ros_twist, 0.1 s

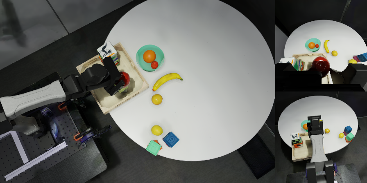R 445 -6 224, 79 0 -61, 0 -100 0, 66. Camera 394 -290 1123, 11 21 -97, 87 -49 -1

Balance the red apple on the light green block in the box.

twist: {linear: {x: -0.007, y: 0.041, z: -0.044}, angular: {x: -0.04, y: 0.03, z: 0.02}}
gripper: {position: 0.062}
